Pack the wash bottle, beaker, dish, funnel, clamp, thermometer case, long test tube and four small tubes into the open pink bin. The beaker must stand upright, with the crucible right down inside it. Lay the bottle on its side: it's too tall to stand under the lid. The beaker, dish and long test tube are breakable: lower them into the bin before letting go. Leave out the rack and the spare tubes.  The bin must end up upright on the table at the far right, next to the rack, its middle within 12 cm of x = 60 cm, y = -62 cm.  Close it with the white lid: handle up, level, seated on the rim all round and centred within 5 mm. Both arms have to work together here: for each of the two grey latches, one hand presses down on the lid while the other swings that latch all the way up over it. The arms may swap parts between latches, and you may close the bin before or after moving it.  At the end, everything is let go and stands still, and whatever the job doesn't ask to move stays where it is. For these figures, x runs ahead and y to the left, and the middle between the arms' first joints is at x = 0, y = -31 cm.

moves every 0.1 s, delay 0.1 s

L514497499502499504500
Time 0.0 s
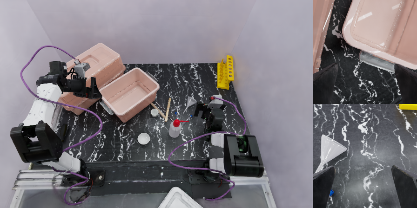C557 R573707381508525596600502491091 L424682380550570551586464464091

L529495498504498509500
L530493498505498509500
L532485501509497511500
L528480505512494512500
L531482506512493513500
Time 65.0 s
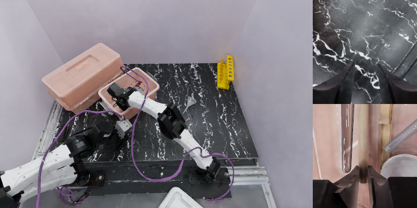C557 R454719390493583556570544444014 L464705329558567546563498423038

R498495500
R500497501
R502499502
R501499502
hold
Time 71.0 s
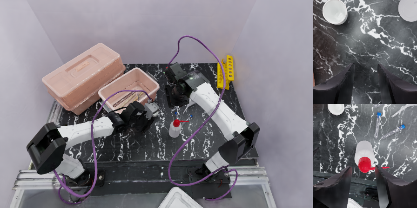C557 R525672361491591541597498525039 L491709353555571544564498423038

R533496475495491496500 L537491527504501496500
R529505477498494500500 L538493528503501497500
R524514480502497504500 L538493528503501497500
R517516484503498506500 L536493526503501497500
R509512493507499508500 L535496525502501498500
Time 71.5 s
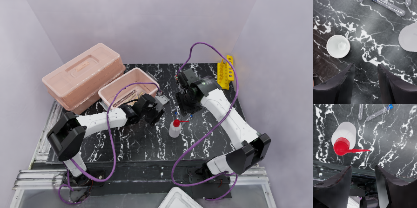C557 R539677352495594534596494529039 L504708364557569545564498423038

R501508502509499509500 L535498525
R499509504508499508500 L532498523
R496503505507498507500 L533500523
R493496507507498507500 L532503522501502500500
R492492506506497506500 L529502520
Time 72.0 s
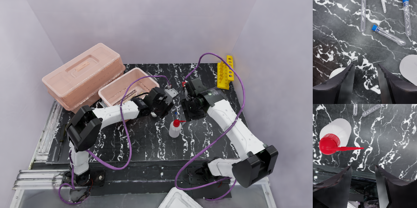C557 R543683350493593537596497527039 L516708374558567546564498423038

R493493505505498505500 L531504521
R494493503504498504500 L531504521
R495493503504498504500 L529502519
R496494502504498504500 L529504519
R497496501503498503500 L526505516
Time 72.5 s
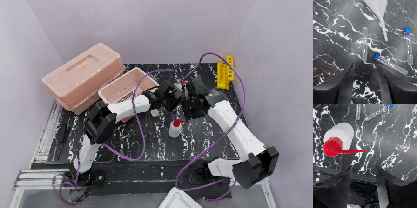C557 R542682351490591540596499527039 L528709384559566547563498422038

R498498501 L523504514
L519509511
L514514506
L514514506
L511512504
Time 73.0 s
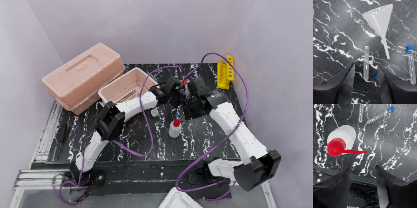C557 R542680351487590542596501529039 L535711391559566546563499422038

L508511501
L505509499
L505508498
L505510499
L505513499
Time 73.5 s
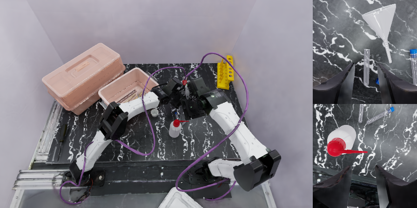C557 R542680351487590542596500529039 L536714392558568546563498422038

L505516499
L505516499
L504515498
L505512498
L504510498
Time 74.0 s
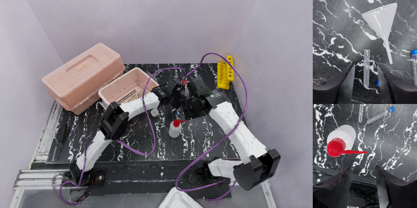C557 R542681351487590541596500529039 L537716392558568546563498422038

L505509498
L505509498
L504509498
L503507498
L501503499
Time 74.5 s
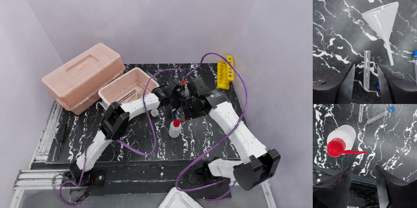C557 R542681351487590541596500529039 L537718392558567546563499422038

hold
L501498499
L501498499
L501498499
L501498499
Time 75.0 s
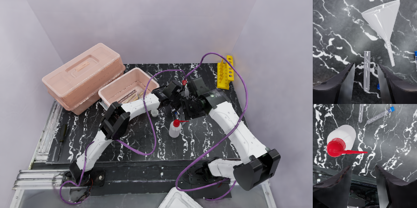C557 R542681351487590541596500529039 L537719392558567546563499422038

L501498499
L501498499
L500498499
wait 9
L497503500500502499500
L495508500500503499500
L495515500
L498514502
L501508506502501497500
L502507508503500497500
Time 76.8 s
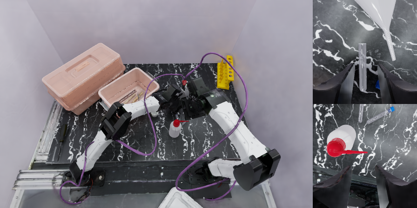C557 R542681351487590541596500529039 L536726389558570542560498420038

L500510507502500498500
L498517506500500500500
L497517505500499501469
L497517505499499501469
L496517504499499501479
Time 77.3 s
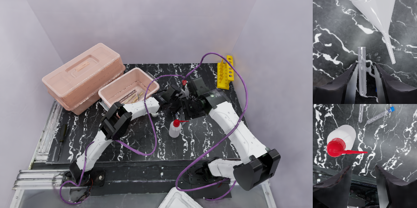C557 R542681351487590541596500529039 L537726390560568542559498419019

L496517504
L495517504
L495517504
L496503504
L497490504500499501500
L496475504
L495460504501498500500
L496458505
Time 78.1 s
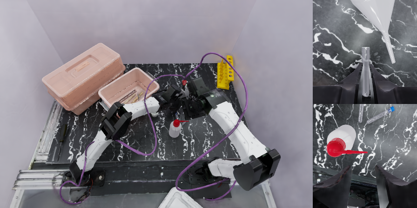C557 R542681351487590541596500529039 L537726390559569542559498419010

L490449505503498498500
L482439505503497498500
L478429506504497497500
L473425507505496497500
L469430506505496498500
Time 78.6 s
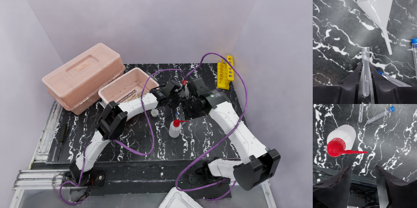C557 R542681351487590541596500529039 L533715390559569542560498420010

L466440502503496500500
L471461500501497501500
R498502507499503500500 L470465499501497502500
R496504514498505500500 L468464499500497502500
R495506521498507500500 L465458498501497502500
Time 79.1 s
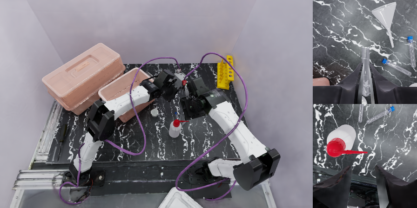C557 R541681352488591540596500528039 L525698391559567546562500422010

R496503519500507501500 L471459499501497501500
R495506523502507502500 L471453499502497500500
R493509529504506502500 L470452498502497500500
R491515535504506503500 L466448499502497501500
R492512530504505502500 L473451500503498499500
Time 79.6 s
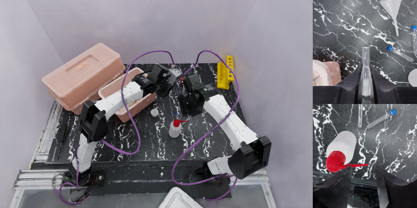C557 R540686358490593536597501523039 L516690390555570547564501423010

R492516528505505502500 L467453501502498499500
R492522526505504502500 L460461500500498500500
R492527525504504501500 L457467500499498502500
R493539521503504500500 L454478501497498503500
R493543519503504499500 L454488500496499503500
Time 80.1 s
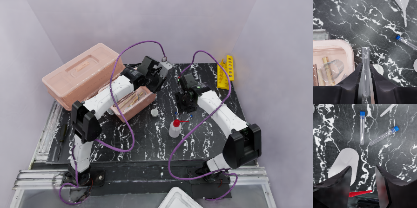C557 R537694366490592538598503519039 L504681392551571547567501426010

R494538516504503499500 L461494498496501503500
R495535517505503499500 L460504497495501503500
R494533517505502499500 L461512496493502504500
R494529515505502499500 L465513496493502504500
R494527514504501499500 L465513497494501504500
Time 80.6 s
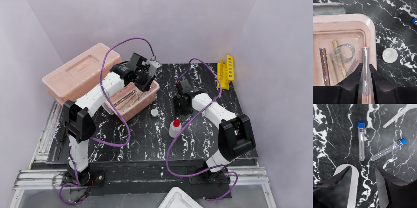C557 R536709370492592537599502516039 L489685393547577543568499426010

R494525512504501499500 L464515497494501503500
R495521510504500499500 L468515495495502503500
R496515507503501499500 L467515496496501502500
R497509504503500499500 L467514496
R497505503503500499500 L472510496500501500500
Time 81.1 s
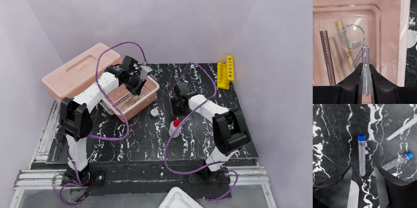C557 R535716373492592538599502516039 L477696393542584535568496427010

R498504501 L473510499503500499500
R499504499 L475510503505500498500
R499505498 L479510502506500497500
R499504498 L477512503507499497500
L479512505508499496500
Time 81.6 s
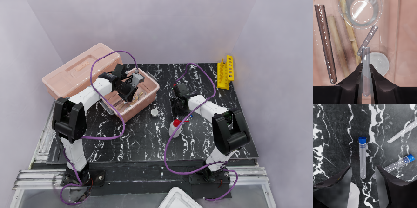C557 R534717373492591540599502516039 L465707390539586532569495428010

L481510505509499496500
L485508507509500496500
L490505508509500496500
L493502508508500496500
L494500508507500496500
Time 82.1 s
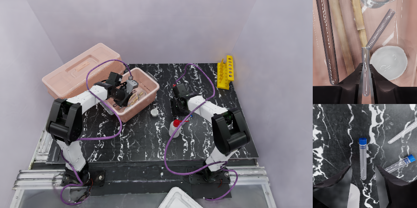C557 R534717374493591541599501516039 L458717388539585535570497429010

L496496508506500496500
L498495507506500497500
L500495505505500497500
L500498504504500498500
L500498503503500498500
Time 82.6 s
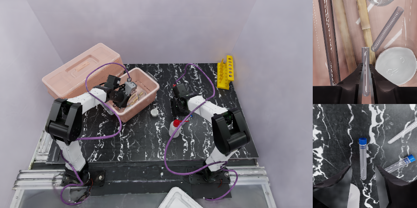C557 R534717374493591541599501516039 L456721389540583538571498429010

L500499504503500498500
L499500503
hold
L499499502
L499498501
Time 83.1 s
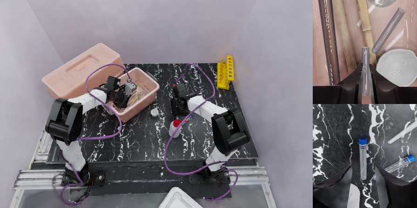C557 R534717374493591541599501516039 L456722390541582540571499429010

L499498501
L499498500
L499498501
L499498500
L499498500
L499498500
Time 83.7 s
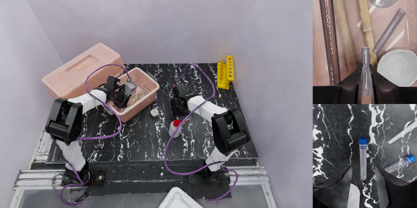C557 R534717374493591541599501516039 L456722390541582540571499429010

L500497500
L500497501
L500497501
L500497501
L500497501
L500497501
L500497501
L500498501
hold
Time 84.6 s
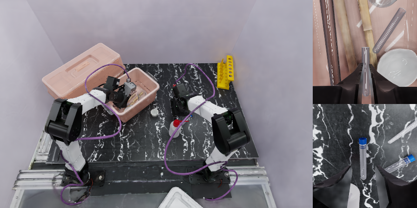C557 R534717374493591541599501516039 L456721390542581540571499429010

hold
hold
R499508499499499500500 L500500500500500500513
R498516497499498499500 L500500500500500500513
R498520498 L500486498500500500510
R497521501 L500472496
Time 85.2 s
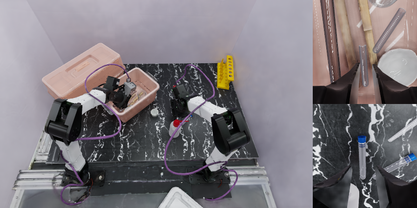C557 R534719372493592539599500516039 L456721390542581541571499429022

R497517505 L500459489
R497512507502498501500 L500451484499501501500
R496510507 L500451478
R497507506 L500469480496501502500
R497508505 L499475476494501503500
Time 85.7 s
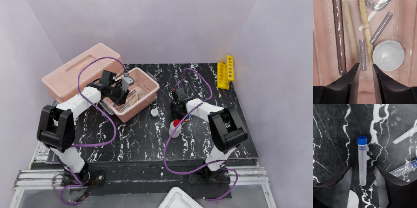C557 R534724371494592538599500517039 L455705388543579544571501429022

R498508504500498500500 L500476473493501504500
R498510503 L501469470493501504500
R498510503 L502470475496501503500
R498511503500499500468 L500467475496500503500
R498511503499499500468 L498469473495500504500
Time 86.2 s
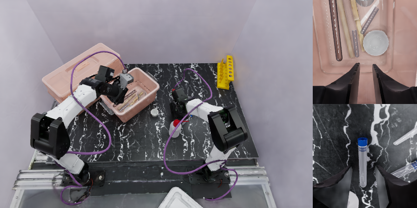C557 R534725372493592539599500517034 L456693381543580541569500427022

R499512501499499500478 L498467471494499505500
R498512499 L498473475495499504500
R498512499 L497472472495498504500
R498512499 L496473469495496503500
R498512499 L497469467495496503500
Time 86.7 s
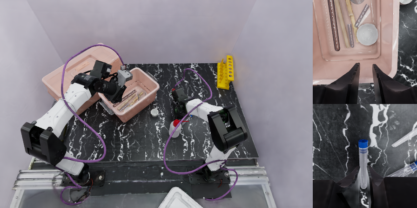C557 R534725373494591540599499517011 L456681373543581540568500426022

R498512499 L498477473496496503500
R498512499 L500487470500491499500
R498511499 L501499465503485496500
R498499501 L504512461506480493540
R498485502500499501490 L507515468510476490540
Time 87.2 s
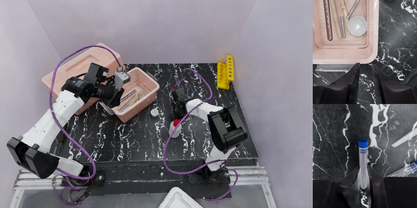C557 R534725373494591540599499517011 L456673360542579544572500430028

R495471504 L511520480513474489533
R492457507502499501491 L514526488514473489506
R490455510504499502491 L512521498511476491500
R483452512505499503491 L513521502510478492500
R479454511504499502491 L513520505510479492500
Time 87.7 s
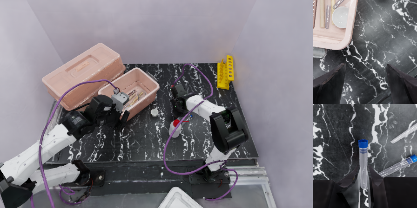C557 R533717373493592539598499518011 L461682345541569560583500444066

R474453512503499502491 L514527500509480493500
R472453513503499501491 L513527498507483494500
R473458511502499500491 L511522502507483494500
R475463510 L510519504507484495500
R485478506 L507513506506487496500
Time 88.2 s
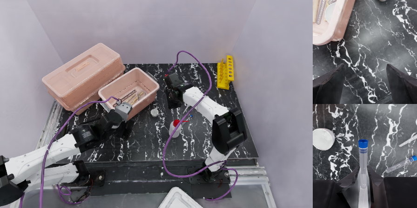C557 R521700377488589543597503522011 L466693341536562569589498455066

R485477507499501498491 L503508507505489498500
R484474508500501498491 L500504509504491499500
R479469512502500499491 L499504508503493500500
R473467515504498500491 L499506505502494501500
R472470514504497499491 L498507504501495502500
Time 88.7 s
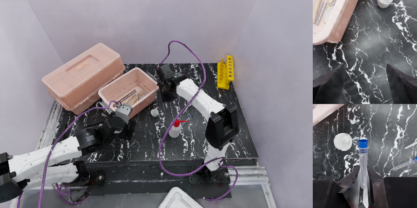C557 R513689380486589543597503525011 L468694342534558574592496461066

R474474515504497499491 L498507503500496502500
R471477517505495499491 L498504503500497502500
R470479517507493500491 L499502502
R473482517507493500491
R470484519509491500491
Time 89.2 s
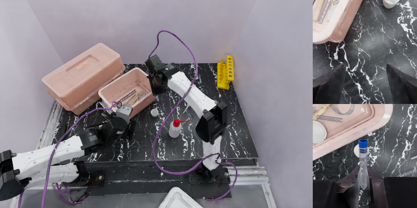C557 R500680385481586547595504531011 L467696343529558576594498465066

R467484523510489500491
R469486523510490500491
R466489523511489501491
R464492523511487502491
R467491522511488503491
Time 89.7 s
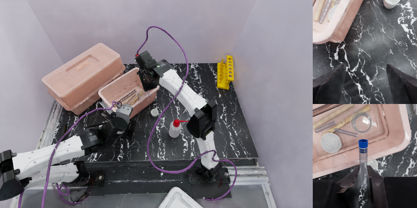C557 R488677390474582551590502543011 L467696343529558576594498466066

R462499523511487504491
R460508520509486504491
R463508518508488505491
R466517515506488504491
R470523512505489504491
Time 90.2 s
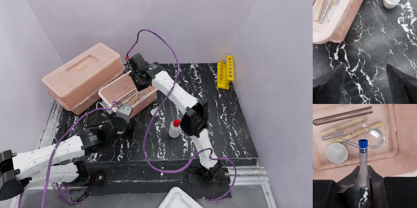C557 R478682394467580551584500554011 L467696343529558576594498466066

R476521510505491504491
R477531507503492502491
R477535506502492502491
R478530506502493502491
R478536505501492501491
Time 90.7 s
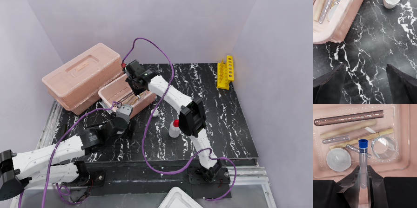C557 R473693394463580548579500561011 L467696343529558576594498466066

R479536505501493501491
R480533505502493502491
R482531504502494502491
R484526505502494502491
R485520506503495503491
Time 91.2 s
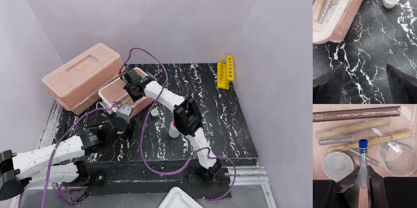C557 R469706393463582544576500565011 L467696343529558576594498465066

R486517506503496503491
R488513505502496502491
R489511506502497502491
R490511505502497502491
R490510506503497503491
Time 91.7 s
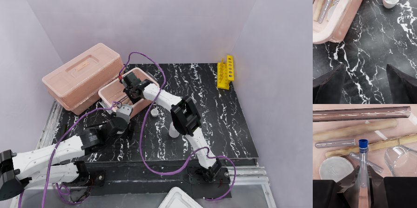C557 R468712393462582542574500567011 L467696343530558576594498465066

R491510505503497503491
R492512505502498502491
R492509505502498502491
R491506505503498502491
R492504505502498502491
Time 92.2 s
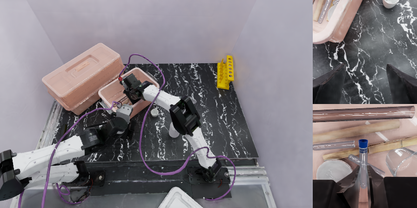C557 R467715394461582543574500567011 L467696343530558576594498465066

R493504504502498502491
R493504504502498502491
R493503504502498502491
R494504503
R496503502
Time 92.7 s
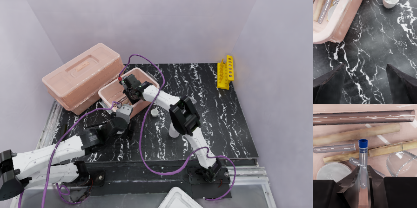C557 R466715394460581544574500567011 L467696343530558576594498465066

R497502501
hold
hold
hold
hold
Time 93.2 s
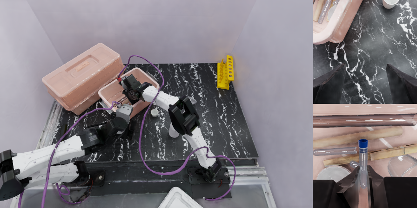C557 R465716395459580543573500568011 L467696343530558576594498465066

hold
R500499500500500500514 L499500499
R500499500500500500513
R502485500500500500512
R503471499
R506457499
R509444501
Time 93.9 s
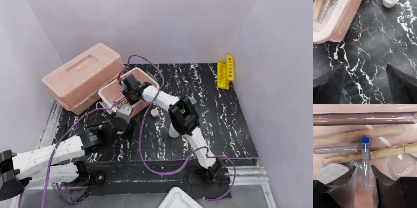C557 R466715394460581543573500569023 L467696343529558576594498465066

R513438501
R514449500
R518445500502501501500
R521441499
R523430500503502502500
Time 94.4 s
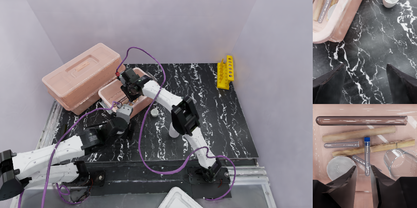C557 R466705394460582541572500570023 L467696343530558576594498465066

R521431503504502504500
R528432500504505503500
R535437496502508502500
R539440494501511501500
R546446492500517501500
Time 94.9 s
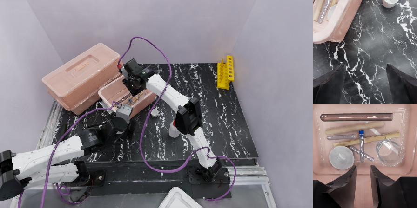C557 R471691393460582542573500569023 L467695343530558576594498465066

R554453490500523500500
R549462491500522500500
R553475489499525499516
R554486489498528499516
R546492491498524498512
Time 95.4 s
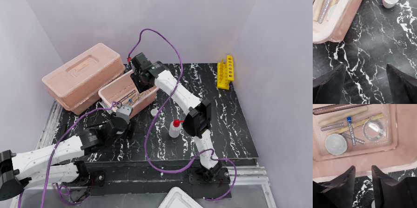C557 R484681390469583546584501554033 L467695343530558576594498465066

R546489493500526499500
R548486494501528500500
R542487493501523500500
R546485494501526501500 L507501507500496500500
R550486493501528501500 L515501515500493500500
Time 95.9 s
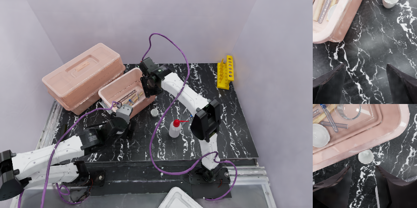C557 R496684386483587547595501532039 L467695343530558576594498465066

R544489492500524500500 L514501515501493500500
R547490491500525499500 L521499522502489498500
R548490489500527499500 L525499527503486497500
R544492489500523499500 L525493526504487495500
R548491488499525499500 L528495530504486494500
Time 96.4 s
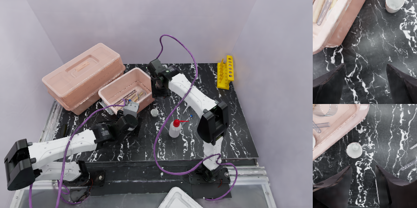C557 R508686383495589546600501509039 L473698348520561577596502473066

R550491488499527500500 L527497531504485494500
R545492488499524499500 L524497528504486495500
R547496486499525499500 L526499531504486496500
R546499485500525499500 L525500532504486496500
R543500485500523498500 L523498531503487496500
